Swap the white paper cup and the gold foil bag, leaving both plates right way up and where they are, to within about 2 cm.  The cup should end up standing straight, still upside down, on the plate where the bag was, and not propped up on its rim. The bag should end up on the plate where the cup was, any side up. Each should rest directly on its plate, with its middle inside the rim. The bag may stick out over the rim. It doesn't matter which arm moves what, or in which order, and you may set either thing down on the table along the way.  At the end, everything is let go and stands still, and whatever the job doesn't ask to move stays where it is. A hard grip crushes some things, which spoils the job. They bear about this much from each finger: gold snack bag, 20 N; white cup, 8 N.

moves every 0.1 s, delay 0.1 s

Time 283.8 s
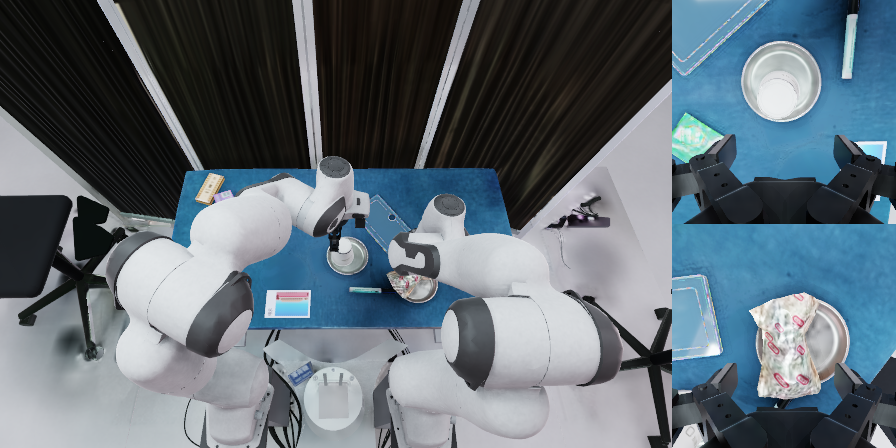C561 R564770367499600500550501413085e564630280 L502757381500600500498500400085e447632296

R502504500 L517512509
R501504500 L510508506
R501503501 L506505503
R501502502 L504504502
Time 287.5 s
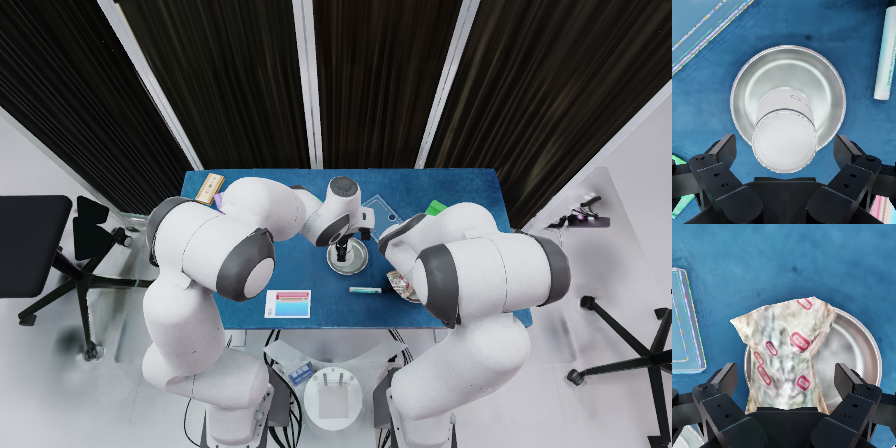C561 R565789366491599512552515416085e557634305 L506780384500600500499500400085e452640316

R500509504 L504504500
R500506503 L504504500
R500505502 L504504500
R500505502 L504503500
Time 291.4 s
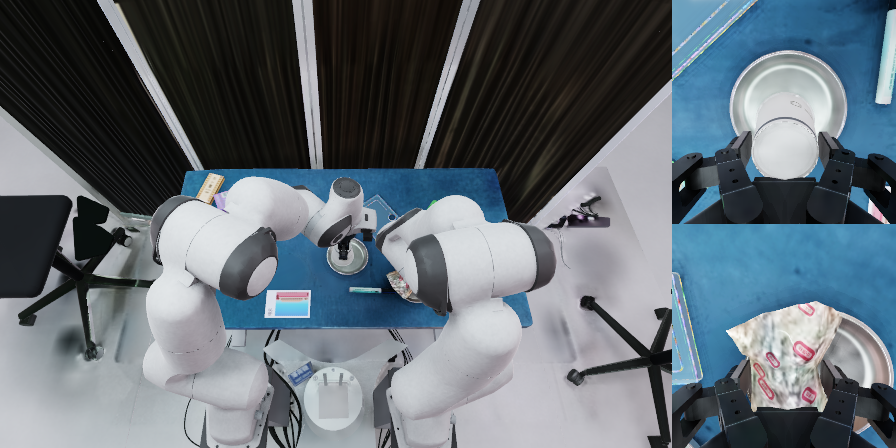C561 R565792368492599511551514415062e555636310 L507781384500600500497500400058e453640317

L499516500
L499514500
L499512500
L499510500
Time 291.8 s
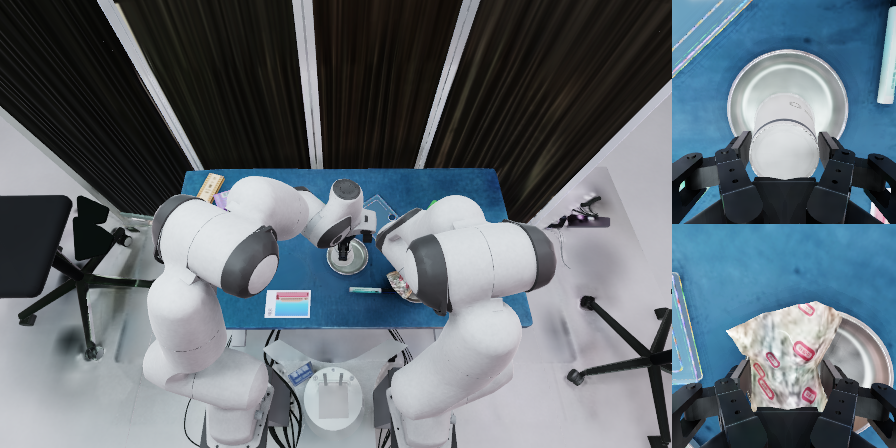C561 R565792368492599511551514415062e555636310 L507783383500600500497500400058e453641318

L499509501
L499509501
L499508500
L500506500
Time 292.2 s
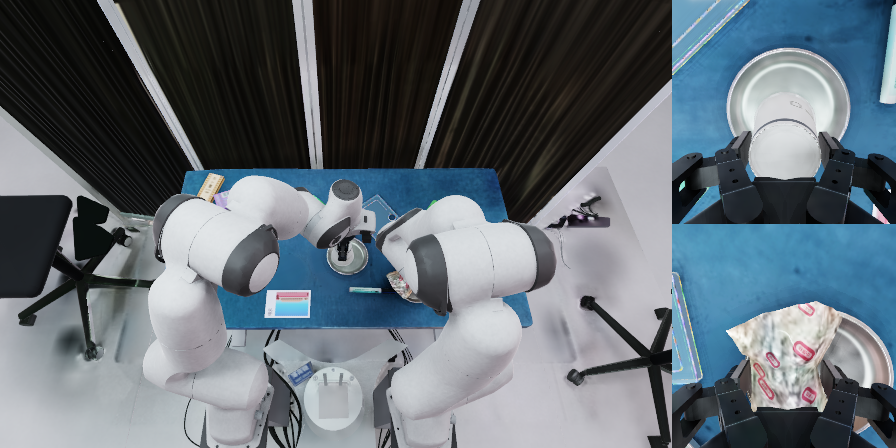C561 R565792368492599511551514415062e555636310 L507784384500600500497500400058e453641319

L501504499
L501503499
L501503499
R499495500 L501493499
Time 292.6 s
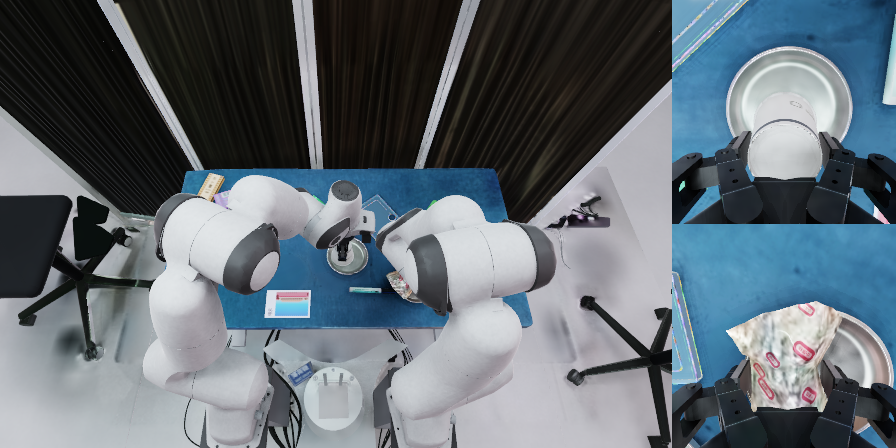C561 R565792368492599511551514415062e555636310 L507785384500600500498500400058e453642319

R499489500 L501484499
R500478500 L495464498
R500467501 L488444498
R500455502504501501500 L462439495
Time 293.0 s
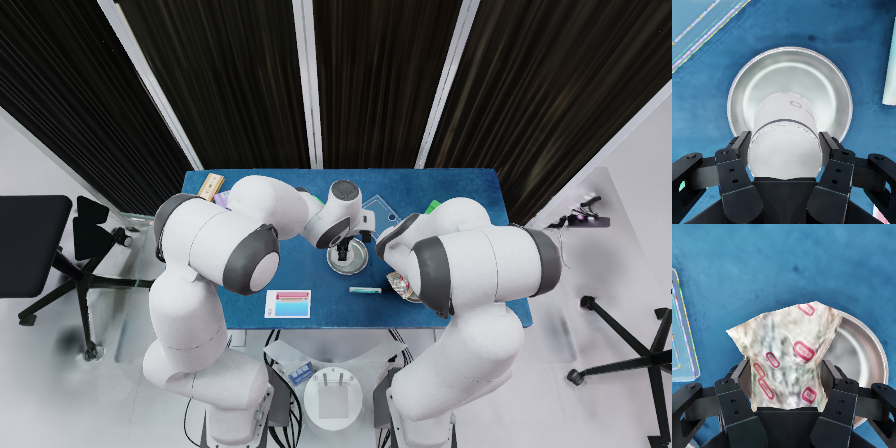C561 R565791367493599507552510415062e557634306 L506783384500600500499500400058e453641318

R499446503505502502500 L437440492
R500449503505502503500e528488426 L415454487
R504454505506502502500 L403467482
R506468507506501501500 L404475480
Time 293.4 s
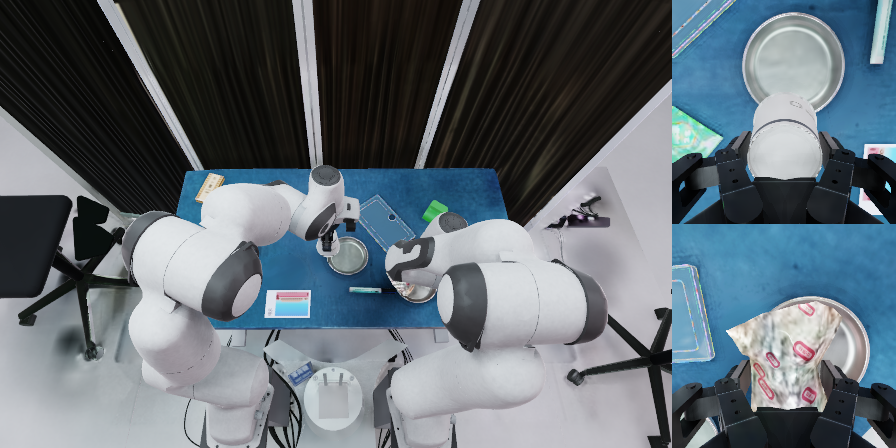C561 R563780366492599507552510415062e565631292 L491770385500600500499500400058e447634305

R505481507505501500500 L410479479
R504490507503501500500 L425480481
R505495507 L438481483
R505495509 L457483486
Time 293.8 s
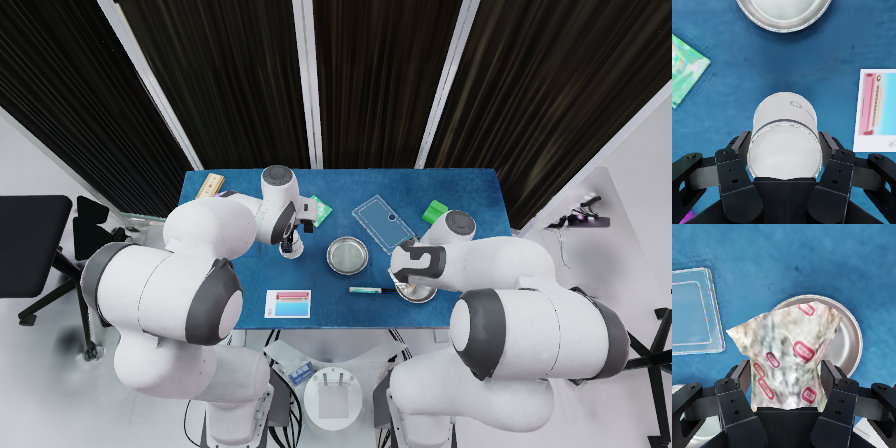C561 R563775365491599509552512415062e568630282 L464767382498600500500500400058e442631294

R506495510503501499500 L470485487
R505495510503501499500 L485487489
R505495509503501499500 L494489490
R503496508 L498489491
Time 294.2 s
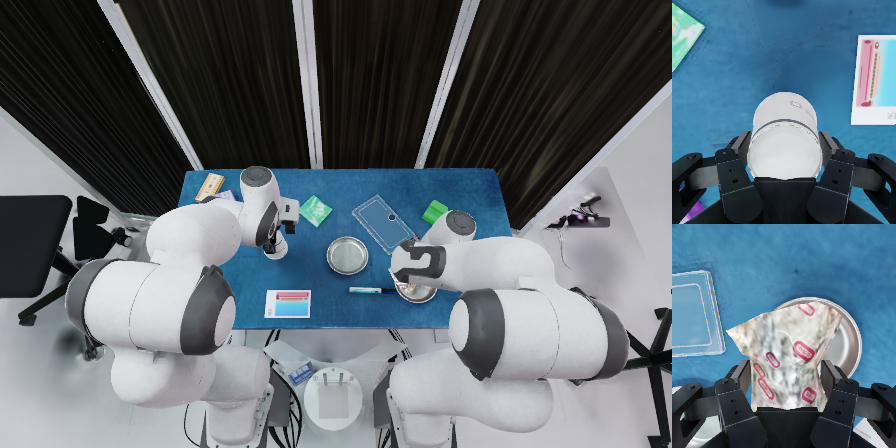C561 R564775366491599510551513415062e567630282 L454765380498600501500501400058e440630289

R501497505 L499490491
R500499503 L499490492
L499489492
L499490493
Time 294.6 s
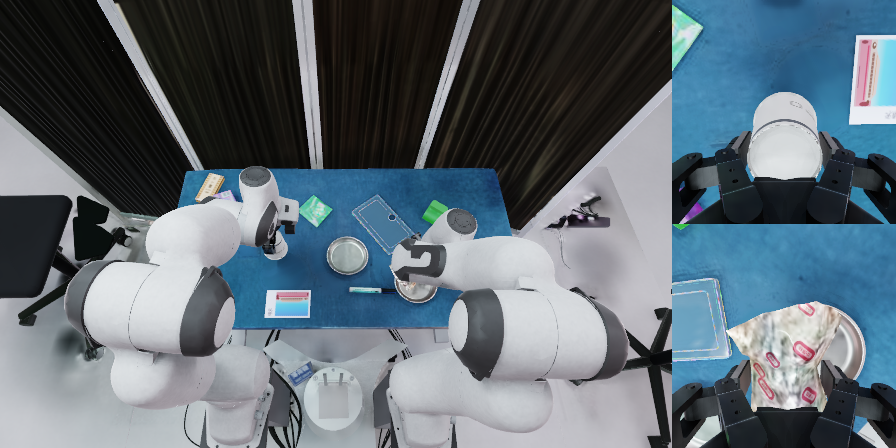C561 R565774368492599511551514415062e567630282 L454765380499600500500500400058e440630288

L499492495
L500496496
L500499498
hold
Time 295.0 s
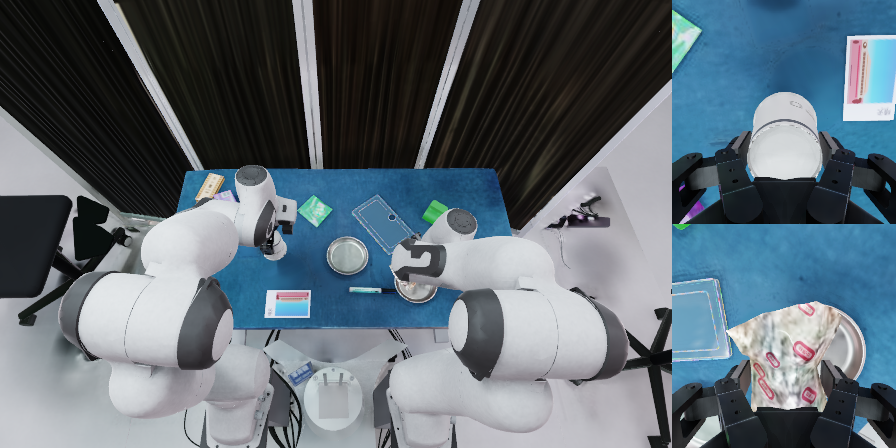C561 R565774368492599511551514415062e567630282 L454762378500600500498500400058e440630285

L501503501
L501502502
L501502502
L501502502
L501502502
L501502502
L501502502
L501502502
L501502502
L501502503
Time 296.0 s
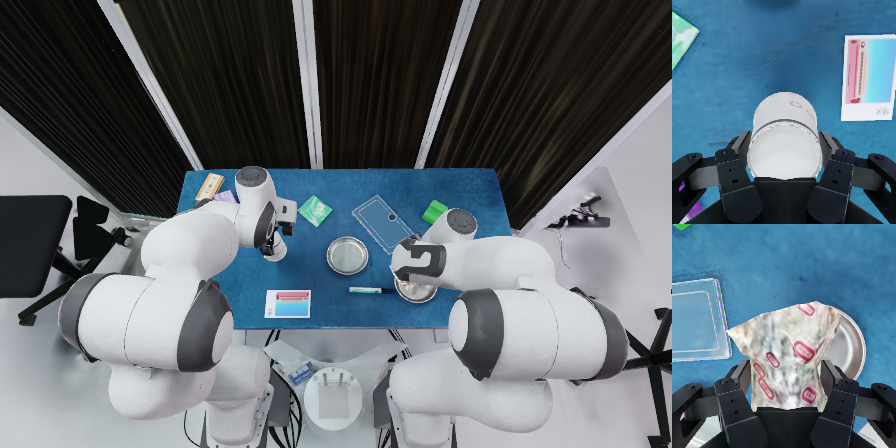C561 R565774368492599511551514415062e567630282 L454762378500600500498500400058e440630284

L501501503
L501500503
L501499504
L501499503
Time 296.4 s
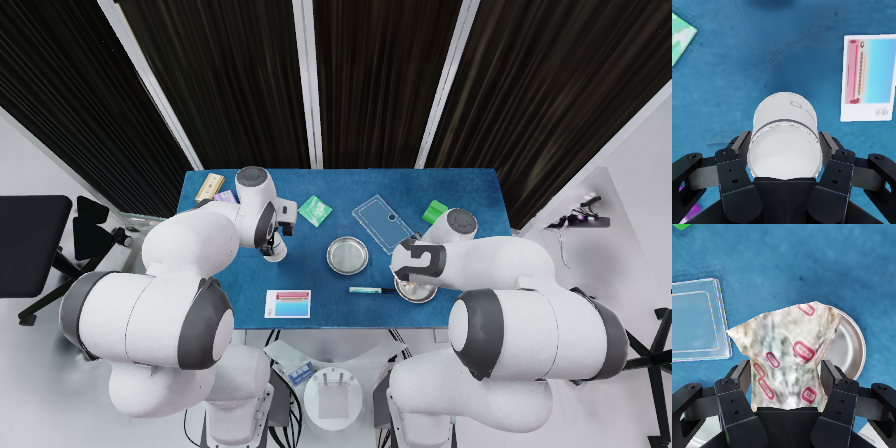C561 R565774368492599511551514415062e567630282 L454763378500600499498499400058e440630285

L500499502
hold
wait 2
R494494501
R489488504
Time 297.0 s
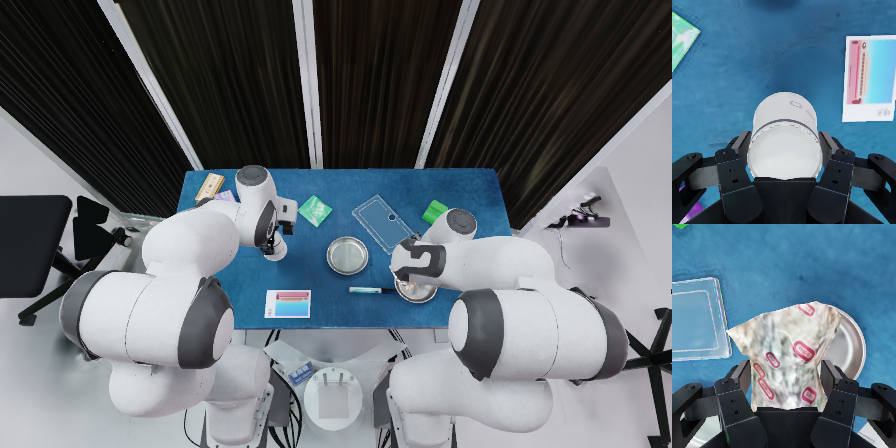C561 R565774368492599511551514415062e567630282 L454762378500600499498499400058e440630285

R473477509498500499500
R461466515497499498500
R443465522497499497500
R431468528497499497500
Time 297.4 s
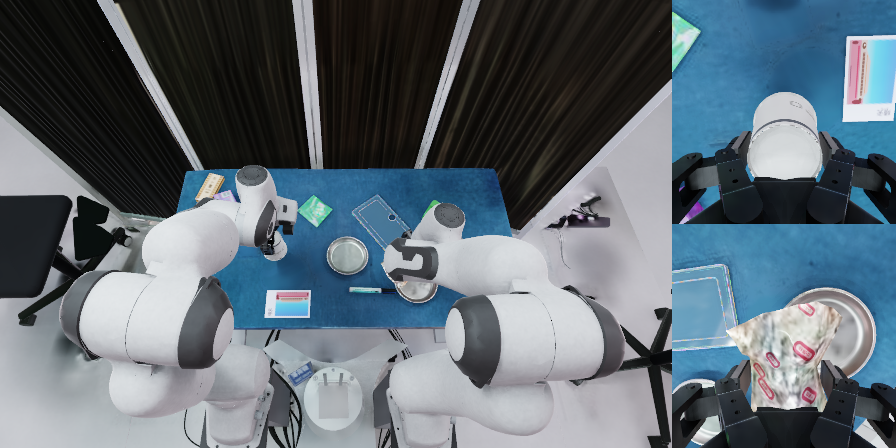C561 R556770370493599509550511414062e565630281 L454762378500600500498500400058e440630285

R424480530497499497500
R422492530496499496500
R425510532495499496500
R428525534494499496500
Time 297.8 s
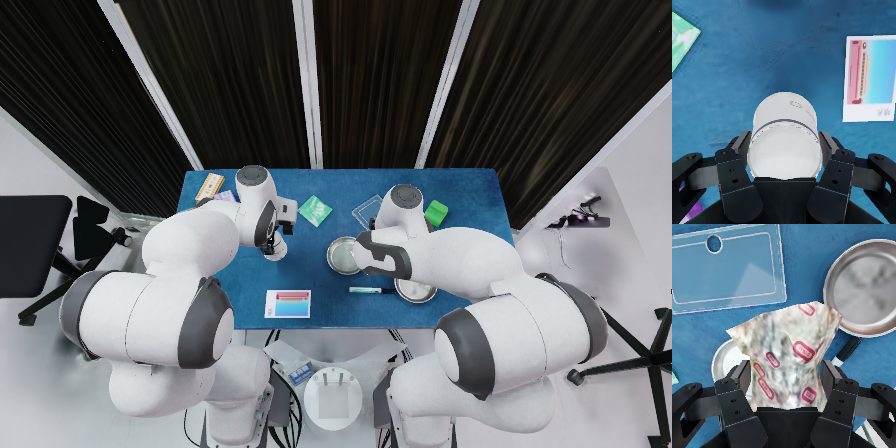C561 R532763376495599509551510415062e560630284 L454762378500600500498500400058e440630285

R446545530494500496500
R462559526495500497500
R481561521496500498500
R493557516
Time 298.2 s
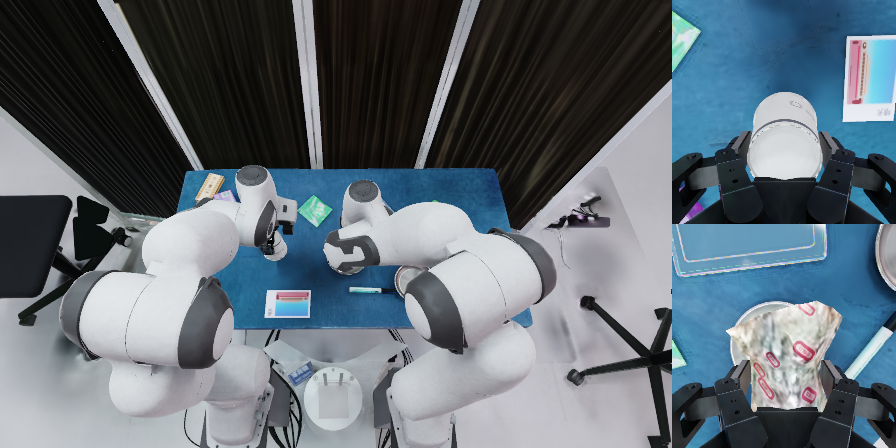C561 R515774381498600505552505415062e552633301 L454762378500600500498500400058e440630285

R499542513
R501529512
R502518512
R502512512
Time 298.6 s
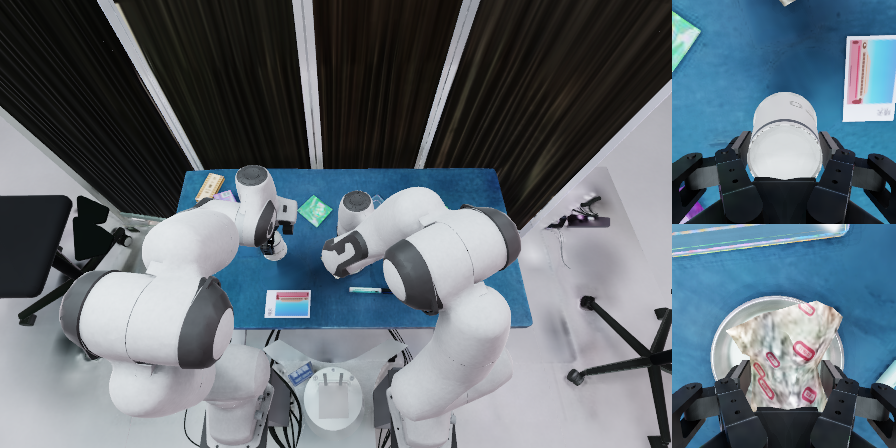C561 R513789381498600502552503414062e546639315 L454762378500600500498500400058e440630285

R502506512
R502502511
R502501510
R502501509
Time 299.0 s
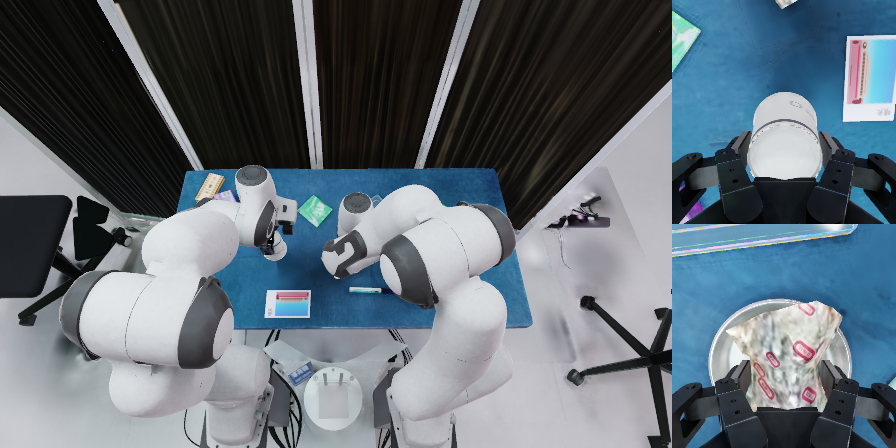C561 R513791382498600503552503414062e545641317 L454762378500600500498500400058e440630285

R502501509
R502501509
R502501508
R501500505
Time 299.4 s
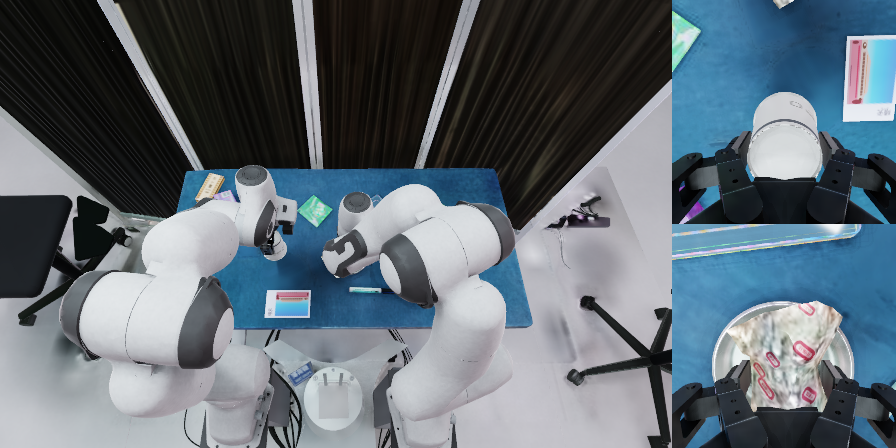C561 R513792383499600503552503415062e545641317 L454762378500600500498500400058e440630285

R501500503
hold
hold
hold
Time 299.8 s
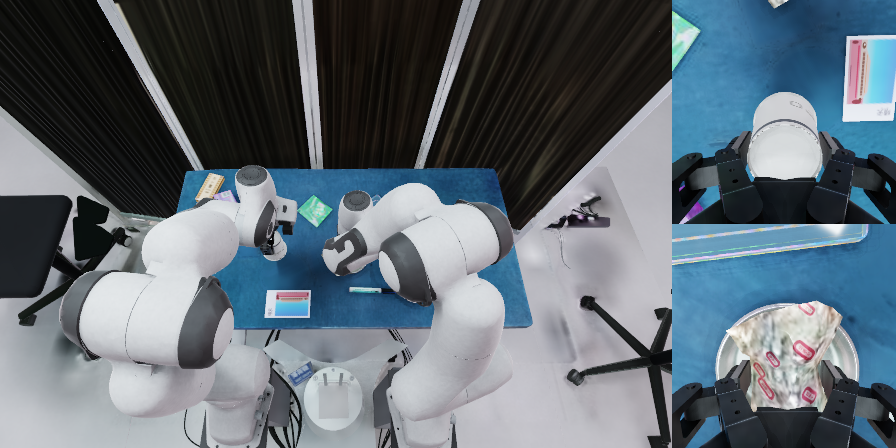C561 R513792385499600503552504415062e545641318 L454763378500600500498500400058e440630285

hold
R500499499500500500524
R500499499500500500524
R500499499500500500522
R500499499500500500511
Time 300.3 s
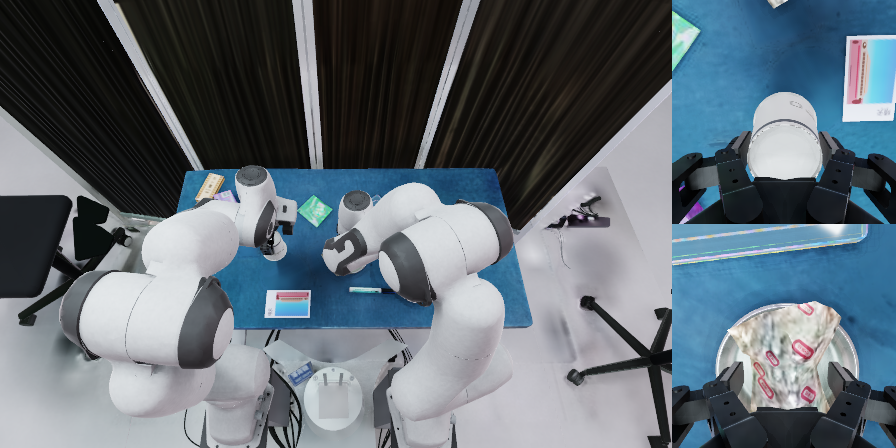C561 R514792385499600503552503414080e545641318 L454763378500600500498500400058e440630285

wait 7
R500490499
R500481498
R502461497
R504442496
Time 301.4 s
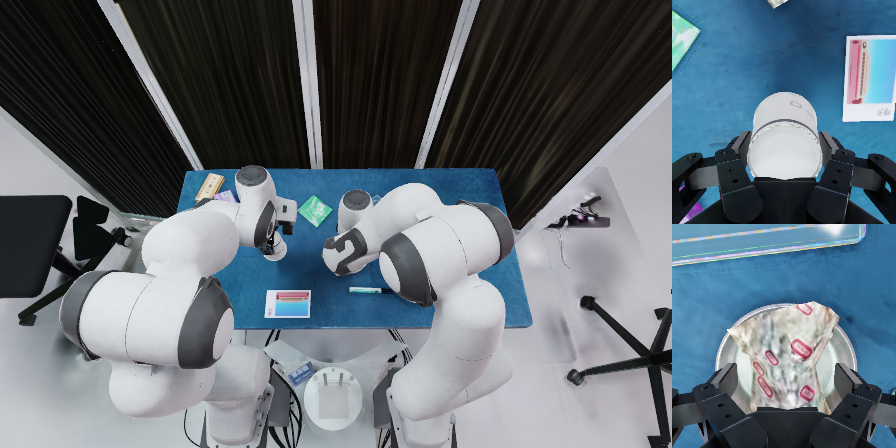C561 R514791385499600503552503414085e546640316 L454763378500600500498500400058e440630285

R525435490
R545436483
R568453474 L509500499
R584469467 L518500497
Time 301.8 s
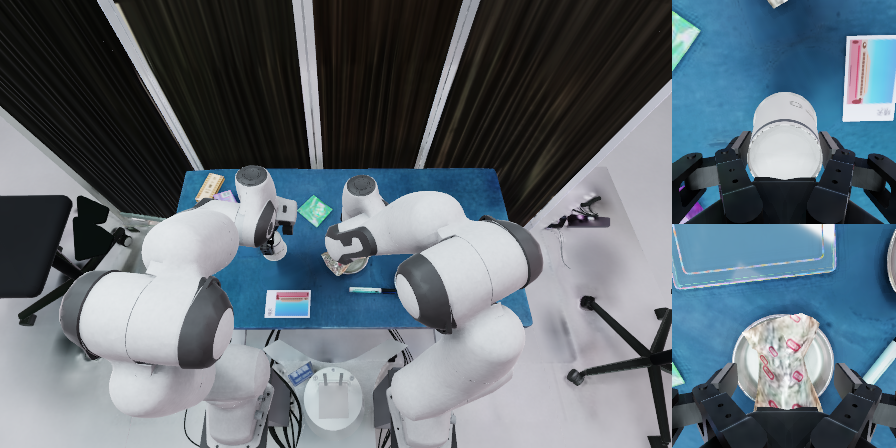C561 R520774385501600503551502414085e552634304 L454763378500600500498500400058e440630285

R589482463 L537500494
R587487463500499503500 L554500491
R584488464500499503500 L572500487
R582486466500498503500 L583500486
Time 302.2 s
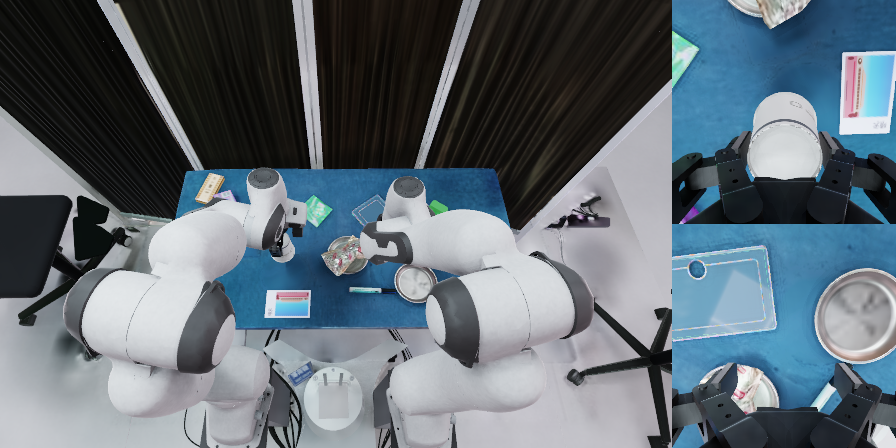C561 R547768378501600503550502414085e561630290 L463763376499600500497500400058e441630285

R582485468501497502500 L589500487
R582485469502497501500 L591500489
R581485469502497501500 L592502490498498499500
R580486468502497501500 L591503491498498499500
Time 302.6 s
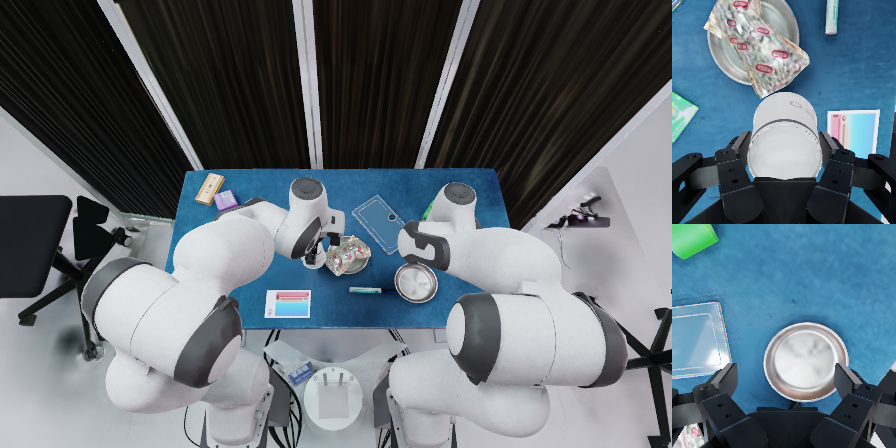C561 R574765372500600502550501413085e566630279 L488762371499600502497502400058e445630285

R579486469501497502500 L590504491497498499500
R579486470501497502500 L589504492
R576487473501497501500 L589504492497499501500
R575486477502497501500 L589504491497499502500
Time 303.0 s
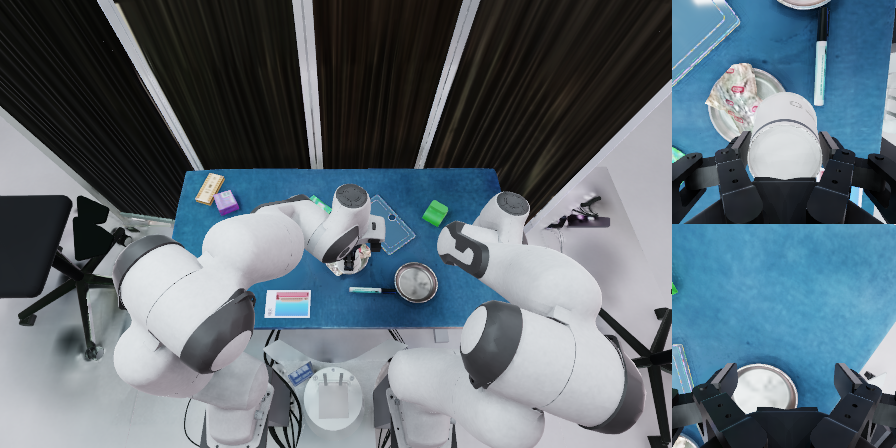C561 R599762364500600502549502413085e570630272 L514762367502600502498502400058e450632293

R564487481501497500500 L590504491497499502500
R556489484501496500500 L591504490497499502500
R540492489500496500500 L591507491497499502500
R530496493500496500500 L590510492497499502500
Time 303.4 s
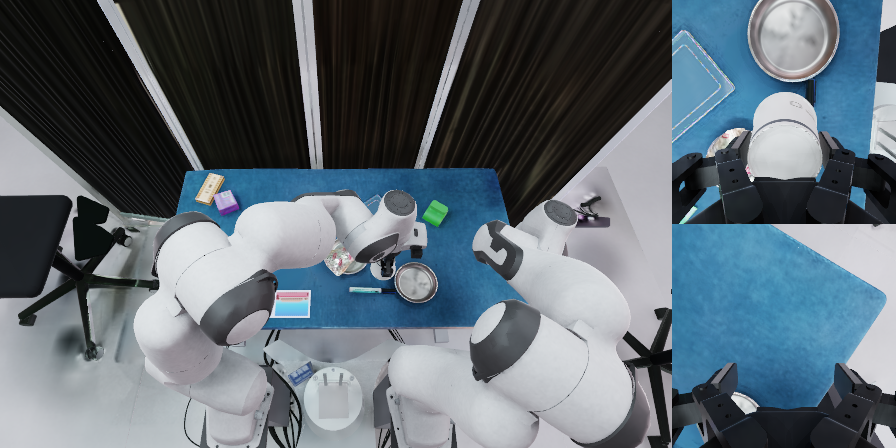C561 R619758358499600504549504413085e571631270 L540762363502600502498502400058e457636304

R518499496499496500500 L576526495498499502500
R510502498499497500500 L562540498498499502500
R506503499499497500500 L538549503498498502500
R504504499499497500500 L521550507499498502500
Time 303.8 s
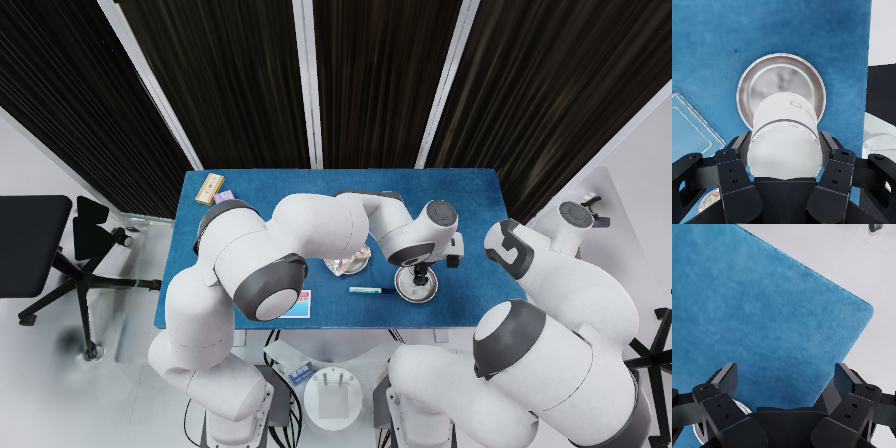C561 R624757357499600504549504413085e572631269 L561768358502600500497500400058e467644314

R504503499499497500500 L512540511
R504503499499497500500 L508529511
R504502499 L508519510
R503501500 L508514508
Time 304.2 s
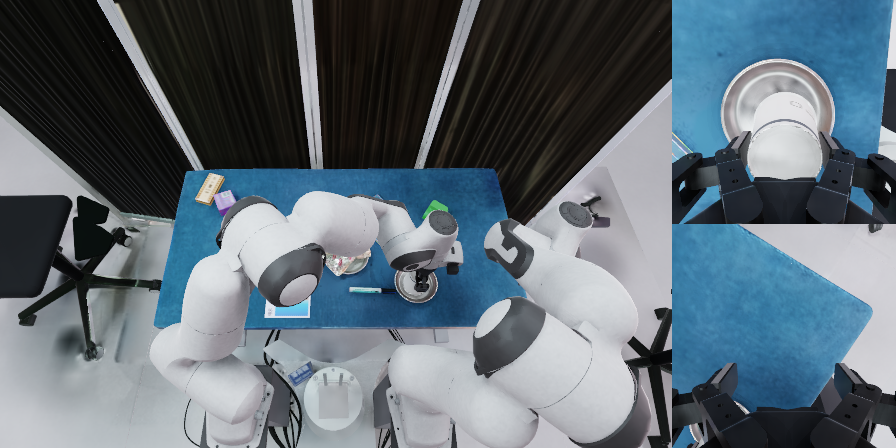C561 R624757357499600503551503414085e572631270 L563781359501600498498498400058e473651321

L508508507
L508504506
R498500502 L508502507
R497500501 L508500507
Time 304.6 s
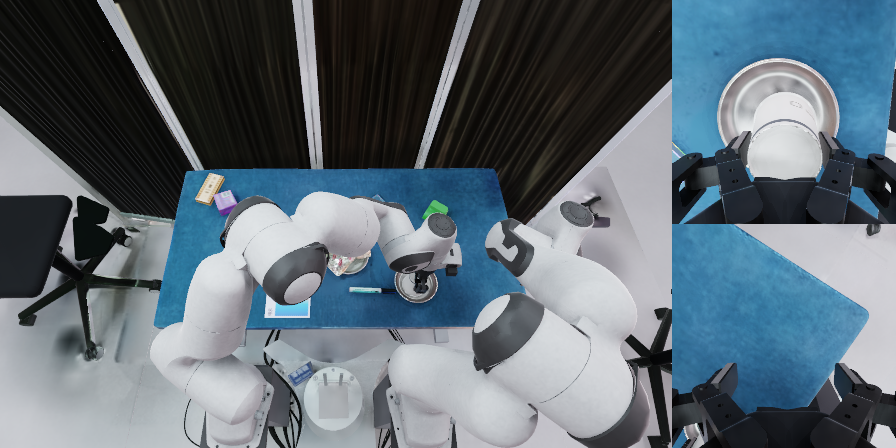C561 R625757356500600502552502415085e572630271 L563784359501600498498498400058e475653322

R498500501 L506501506
L504501504
L501502502
hold
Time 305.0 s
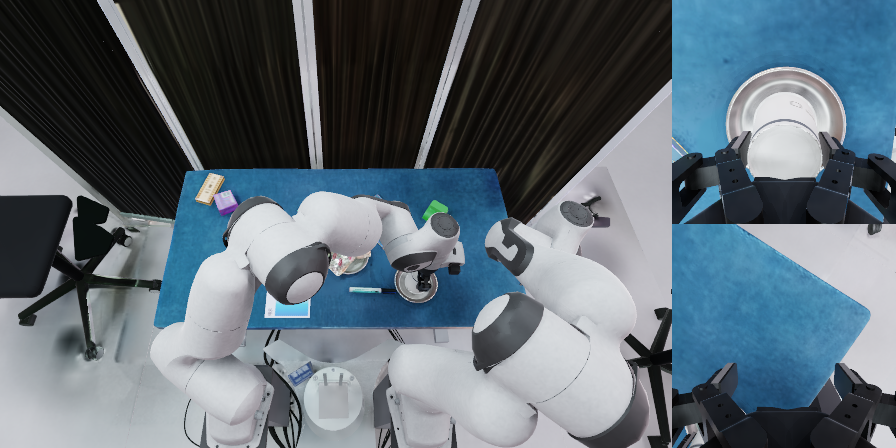C561 R625757357499600503552503414085e572630272 L565784361501600500499500400058e476654323

L498500499
L498499499
L498498499
L499498499
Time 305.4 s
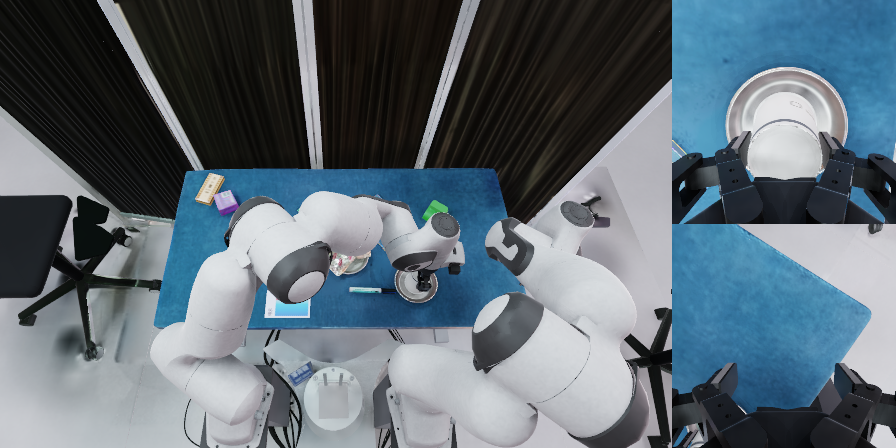C561 R625757357499600503552503414085e572630272 L565784361501600500499500400058e476654323

L499498499
L499498499
L499498500
L499498500
L499498500
L499498500
L499498500
L499498500
L498498500
L499499499
L499499499
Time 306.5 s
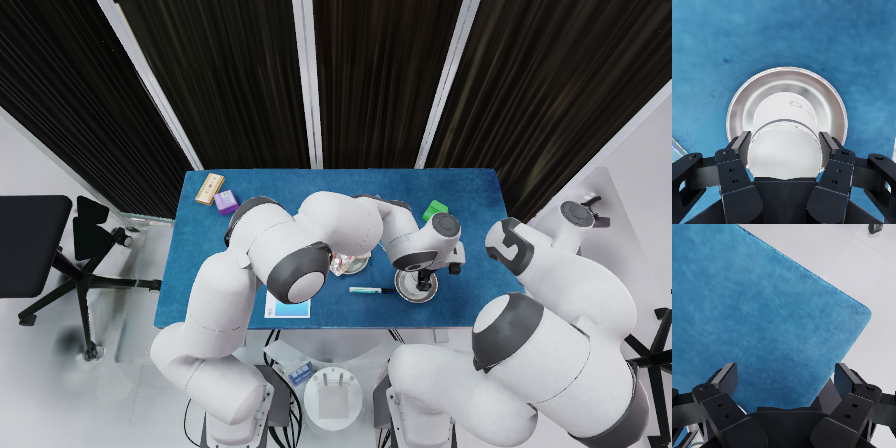C561 R625757357499600503552503414085e572630272 L565784361500600500499500400058e476654323

hold
hold
hold
L499501499500500500527
L499501499500500500527
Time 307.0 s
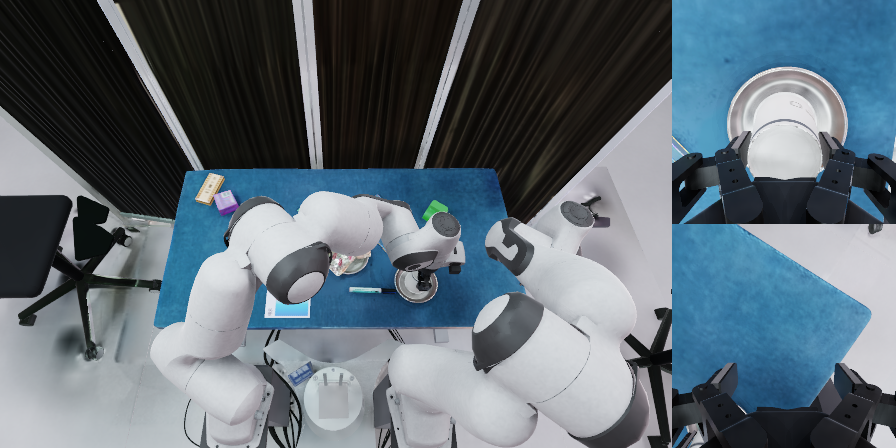C561 R625757357499600503552503414085e572630272 L565784361500600500499500400059e476654323

L499501499500500500526
L499501499500500500514
hold
hold
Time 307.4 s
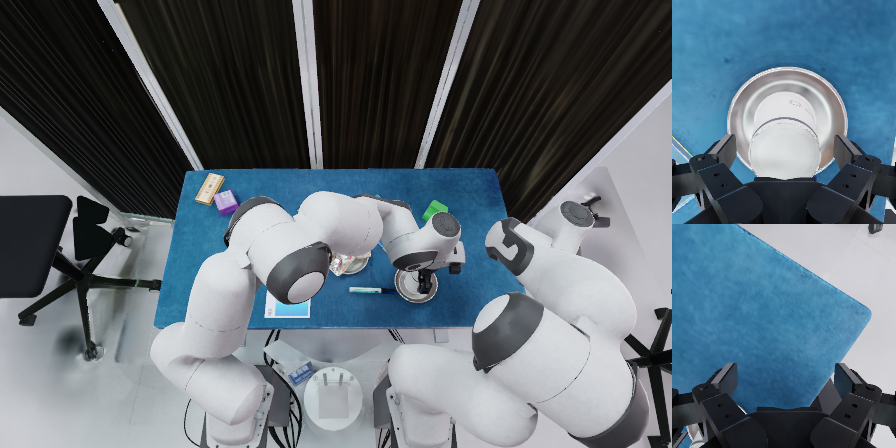C561 R625757357499600503552503414085e572630272 L565784361500600500499500400085e476654323

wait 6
L500492500
L500484500
L500468500
L499454498
L498443497
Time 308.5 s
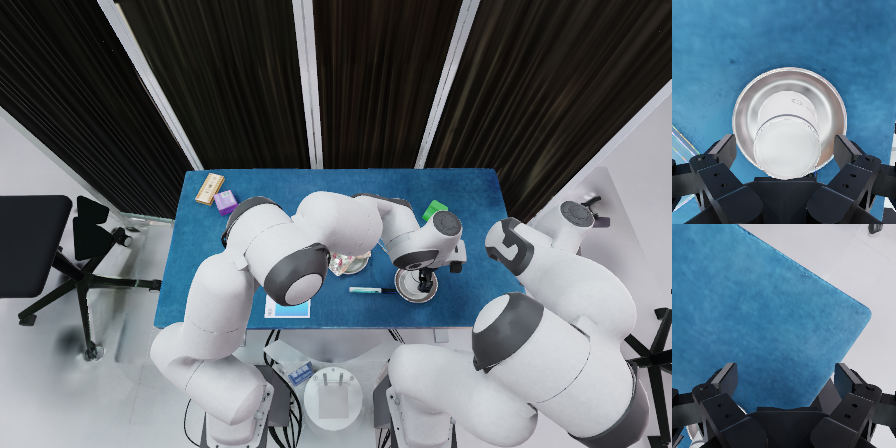C561 R625757357499600503552503414085e572630272 L566780361500600502499502400085e475652321

L497437497
L497447498497501500500
L497460498496502500500
L498479498496502500500
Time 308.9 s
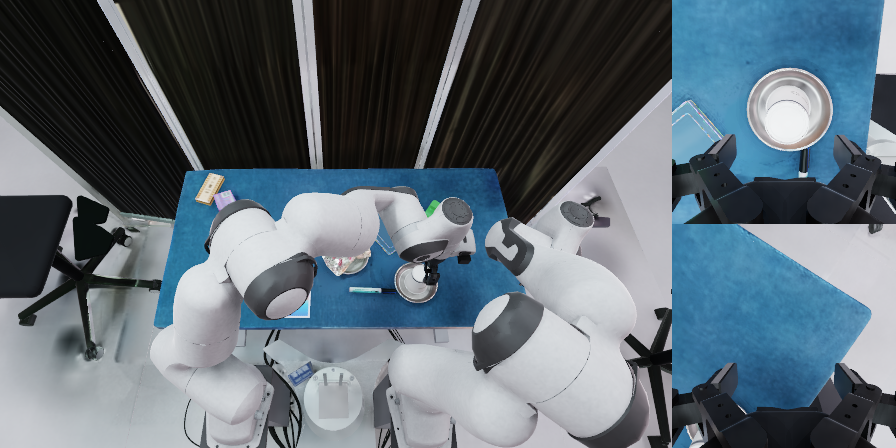C561 R625757357499600503552503414085e572630272 L565762361500600503501503400085e470645315

L500493498495502499500
L501501498495502499500
L501503498495502499500
L502503498495503499500
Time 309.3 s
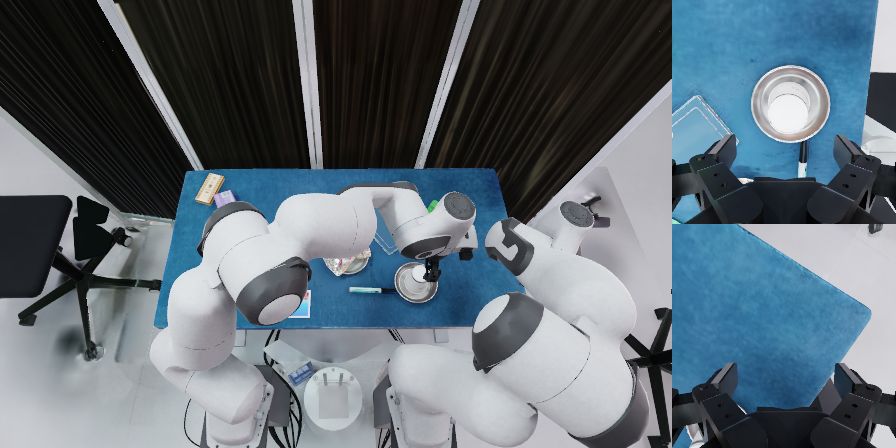C561 R625757357499600503552503414085e572630272 L565758361499600504501504400085e468643312

L502503498495503499500
L502503499496502499500
L502503500
L503502500
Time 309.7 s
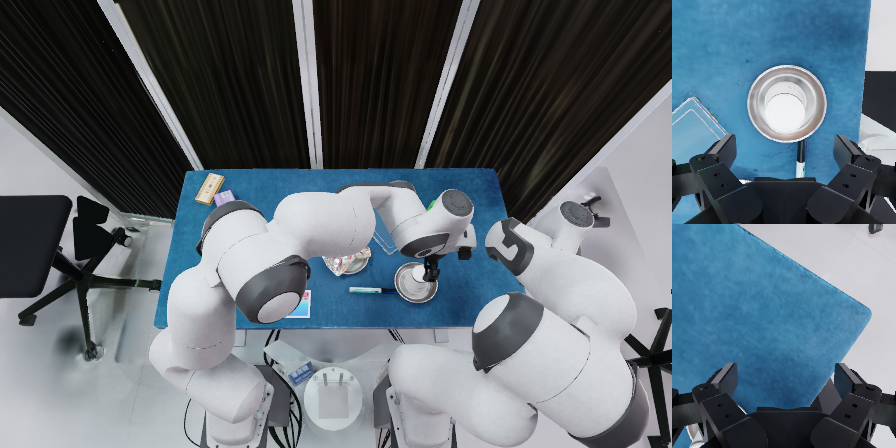C561 R625757357499600503552503414085e572630272 L564758361500600501499501400085e468643313

L504501500
L504500500
L504499501
L503498502
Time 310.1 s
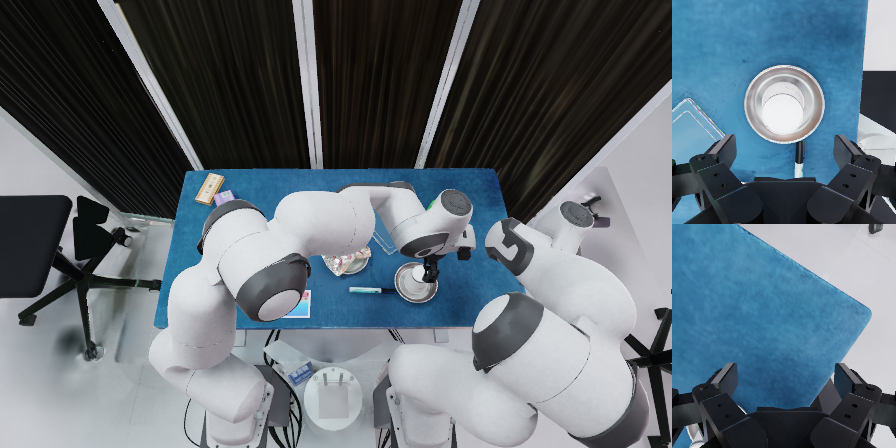C561 R625757357499600503552503414085e572630272 L564759360500600499498499400085e468644314

L502499502
hold
hold
hold
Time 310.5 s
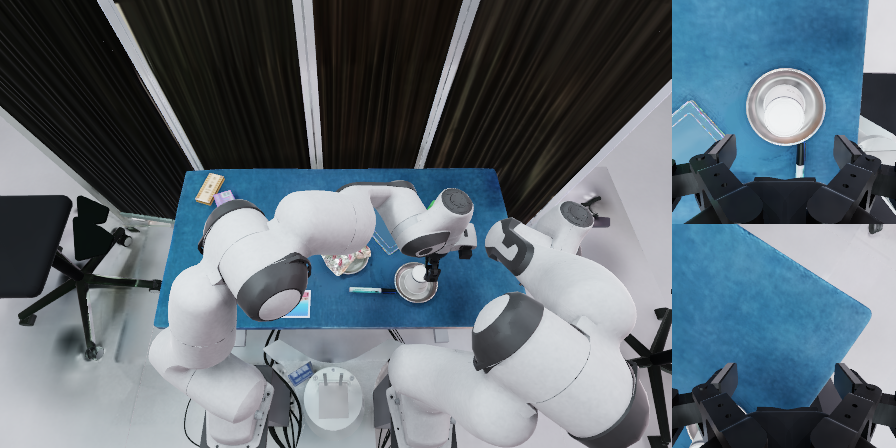C561 R625757357499600503552503414085e572630272 L565759361501600500499500400085e468644314

hold
hold
hold
hold
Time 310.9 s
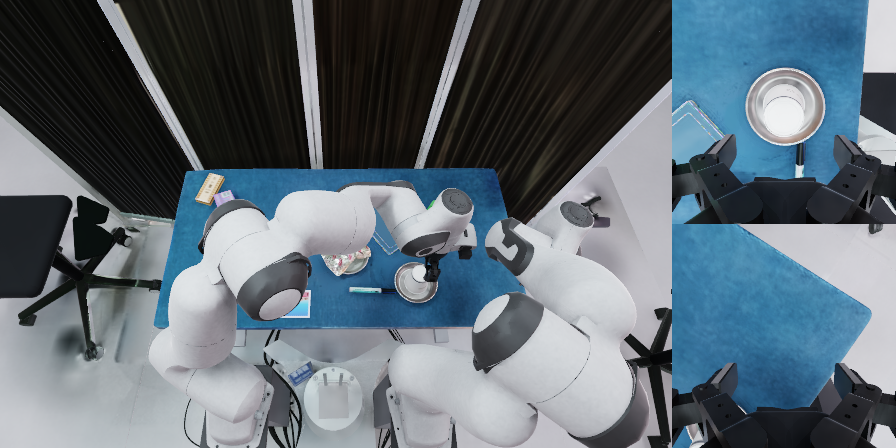C561 R625757357499600503552503414085e572630272 L565759361500600499499499400085e468644314

hold
hold
hold
hold
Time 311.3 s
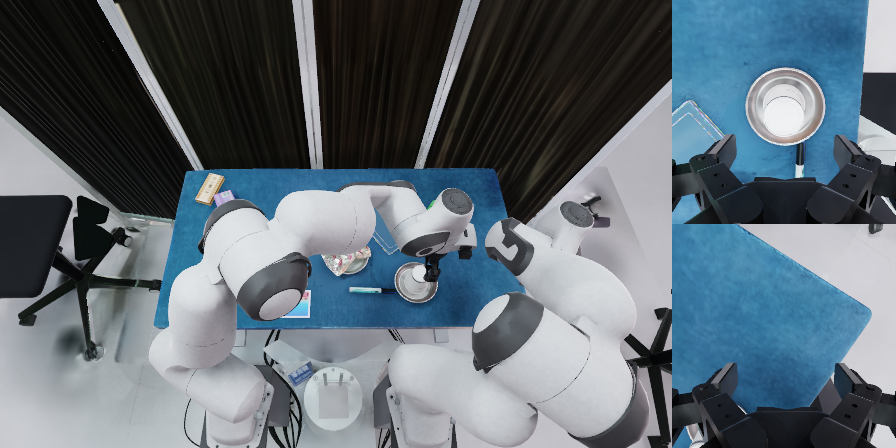C561 R625757357499600503552503414085e572630272 L565759361500600499499499400085e468644314

hold
hold
hold
hold
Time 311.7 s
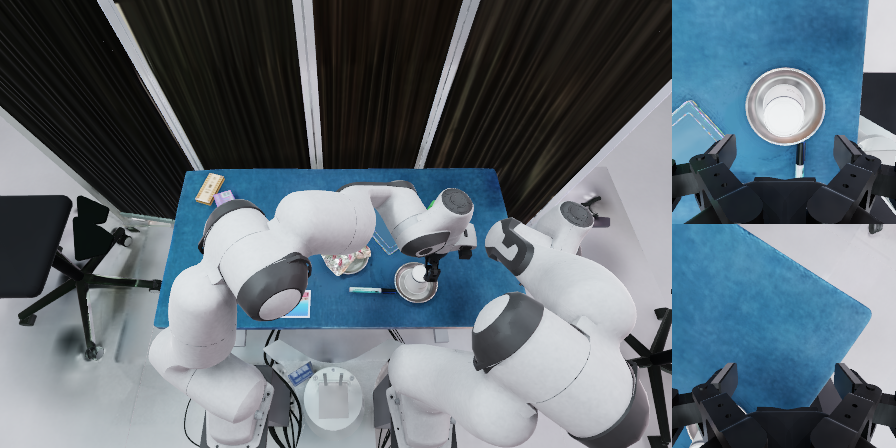C561 R625757357499600503552503414085e572630272 L565759361500600499499499400085e468644314

done
